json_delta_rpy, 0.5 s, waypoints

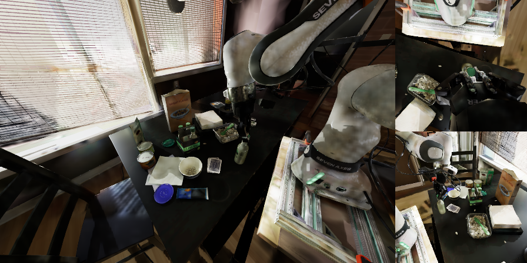R 266 85 226, -27 -3 -96, -13 99 0, 26. Camera 193 497 541, 50 -63 -59, -80 -60 -4

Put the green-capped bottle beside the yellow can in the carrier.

{"arm": {"position": {"x": 196.9, "y": 54.4, "z": 54.4}, "rotation": {"roll": -0.3, "pitch": 1.3, "yaw": -19.9}, "grip": 0.00}}
